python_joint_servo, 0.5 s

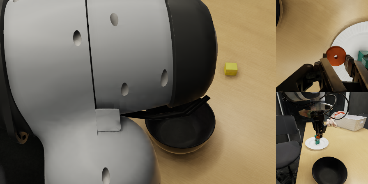R joints -10 -3 6 -133 -2 132 13, 504 -39 147, 1 -1 -100, 27 96 0, 36. Camera -187 2 856, 63 -13 -77, -20 -98 0
arm.servo_j([-0.175, -0.055, 0.103, -2.328, -0.035, 2.307, 0.222])
arm.gripper.move(0.036)

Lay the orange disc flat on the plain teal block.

arm.servo_j([-0.108, 0.091, 0.158, -2.142, -0.078, 2.270, 0.649])
arm.gripper.move(0.000)
